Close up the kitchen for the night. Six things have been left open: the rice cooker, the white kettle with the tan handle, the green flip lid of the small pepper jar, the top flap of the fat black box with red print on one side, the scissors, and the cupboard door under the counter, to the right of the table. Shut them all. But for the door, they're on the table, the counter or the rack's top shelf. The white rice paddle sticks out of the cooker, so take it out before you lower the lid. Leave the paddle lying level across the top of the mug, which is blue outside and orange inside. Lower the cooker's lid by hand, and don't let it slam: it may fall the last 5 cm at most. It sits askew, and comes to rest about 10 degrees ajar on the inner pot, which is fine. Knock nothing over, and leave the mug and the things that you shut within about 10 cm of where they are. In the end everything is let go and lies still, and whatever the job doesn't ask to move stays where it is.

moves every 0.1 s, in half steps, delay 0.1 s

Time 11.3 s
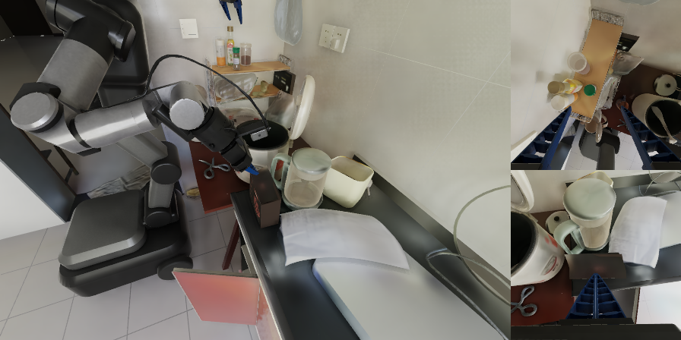C541 R504606365557581515526500403000e400555344 L475528555523593529565508424089e396465532

R461548451500506500500
R466546450500506500500
R466546450500508500500
R466544450499508502500
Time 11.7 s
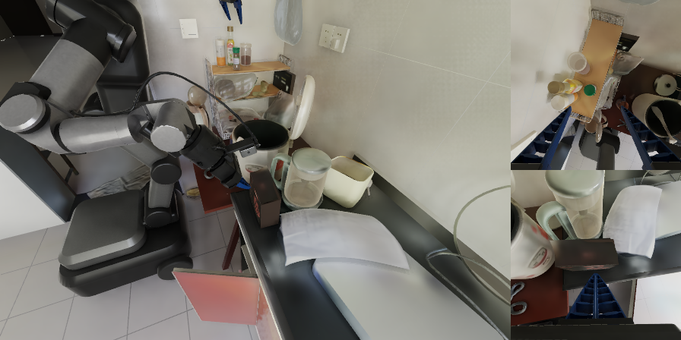C541 R497614356558580513523500403000e392557346 L475528555523593529565508424089e396465532

R466546450499506502500
R466546448499506502500
R464546448499508504500
R466544448497508503500
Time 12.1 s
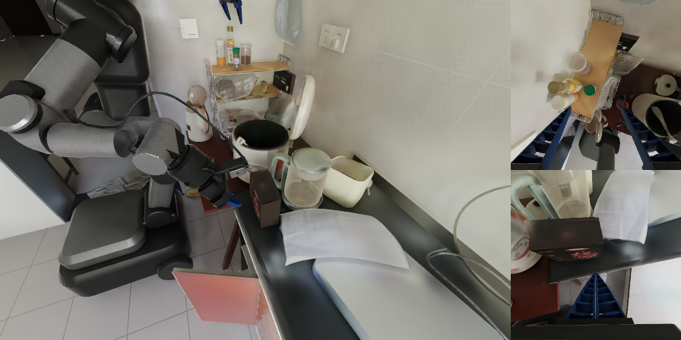C541 R491623346558581510519499402000e387557347 L475528555523593529565508424089e396465532

R468546449497508503500
R467546451499508504500
R468546449499508504500
R469546447496508505500
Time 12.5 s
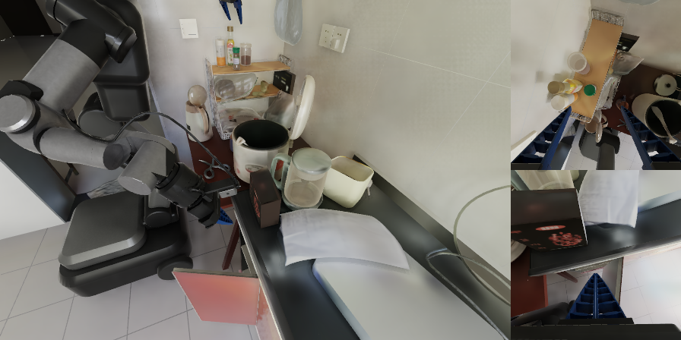C541 R485632336556582506514497401000e384558349 L475528555523593529565508424089e396465532

R468546449496508505500
R471544452496508505500
R472546451496508505500
R474544451496508505500
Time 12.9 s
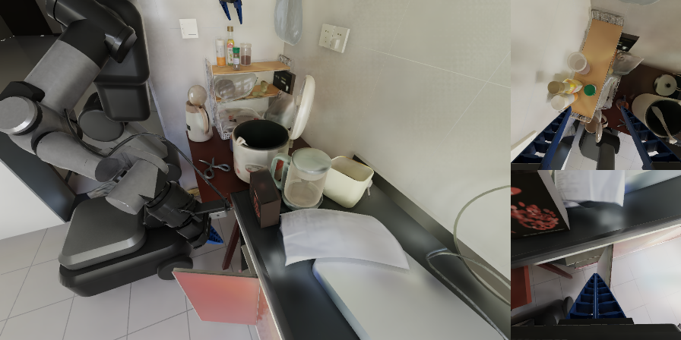C541 R478641325553585500509494401000e384559350 L475528555523593529565508424089e396465532

R472544451496510505500
R474546451496510505500
R473546453496510505500
R475546454496510505500
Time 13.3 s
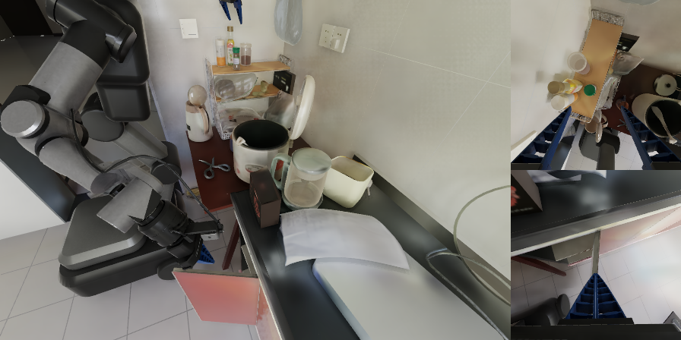C541 R472649314550586494503491400000e387561350 L475528555523593529565508424089e396465532

R476548452495510507500
R475548454495510507500
R477550459499510504500
R476554463501512503500
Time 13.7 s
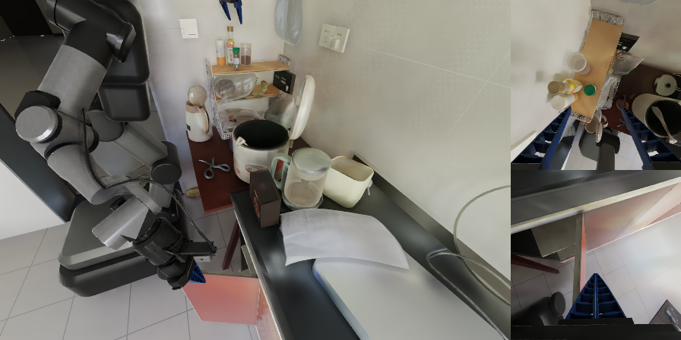C541 R467659305545588488497488401000e392564351 L475528555523593529565508424089e396465532

R478554464501512503500
R489540502514510492500
R499530540526508482500
R501520565518502486500
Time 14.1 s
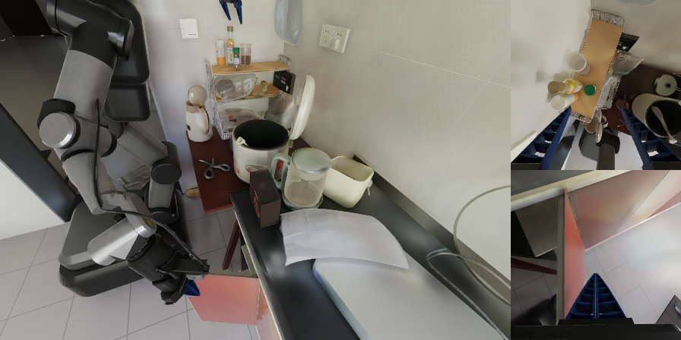C541 R463668302547588490491494401000e398568353 L475528555523593529565508424089e396465532

R505512571507500494500
R506504558
R505504560500494496500
R510506570498492493500
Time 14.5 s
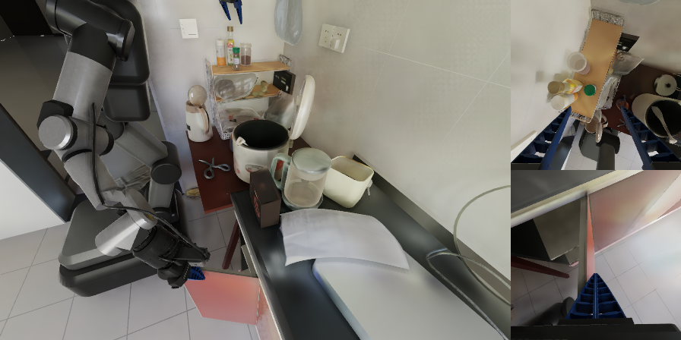C541 R464670314552586495490500400000e393571357 L475528555523593529565508424089e396465532

R507508560500494496500
R512506563501492496500
R521502564500492494500
R519502557501492492500
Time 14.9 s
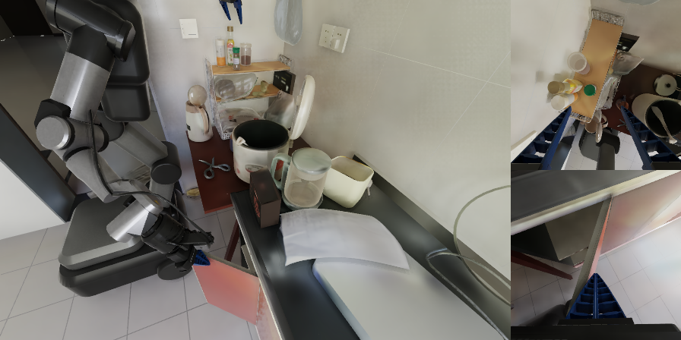C541 R467671325555584497495499400000e387573362 L475528555523593529565508424089e396465532

R527502558501492492500
R535502559501492492500
R536500552500492494500
R541500554501492492500
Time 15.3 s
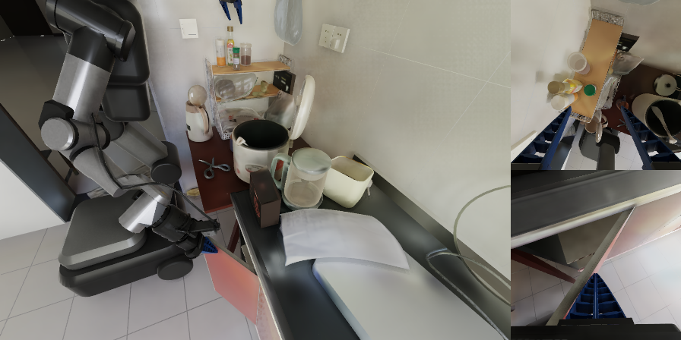C541 R472671336559581500501500400000e386575365 L475528555523593529565508424089e396465532

R548500555502490490500
R540500545501492492500
R546500543501492492500
R554500542502490490500
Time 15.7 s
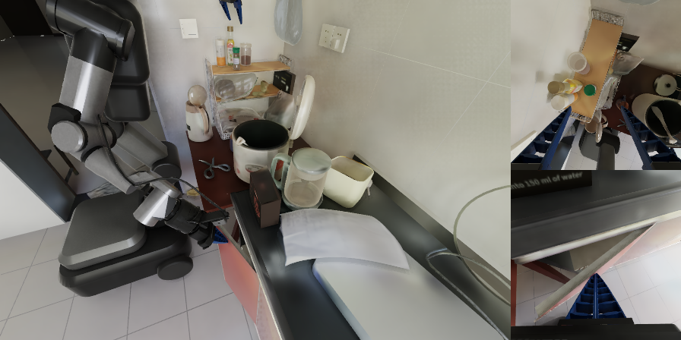C541 R480671345563577504506499400000e388577368 L475528555523593529565508424089e396465532

R541500533503492493500
R535498526
R533500519499498497500
R537498521
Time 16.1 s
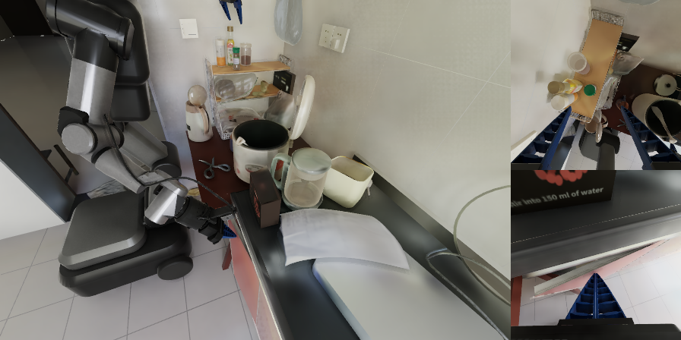C541 R487671350566575507510500401000e392579369 L475528555523593529565508424089e396465532

R534498517
R520498510
R509498504
R476476491
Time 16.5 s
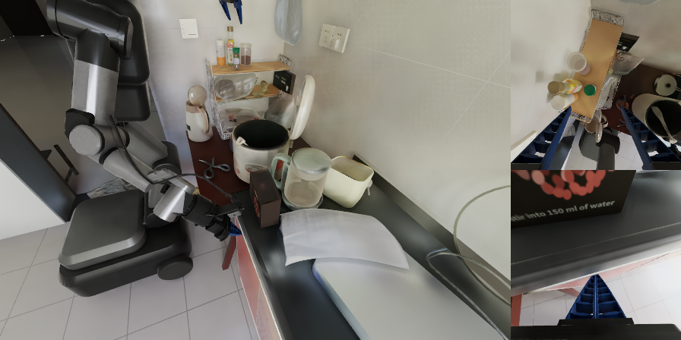C541 R491671353566574507511500401000e394579369 L475528555523593529565508424089e396465532

R446452479
R439432474
R452422479
R475408488e441458475
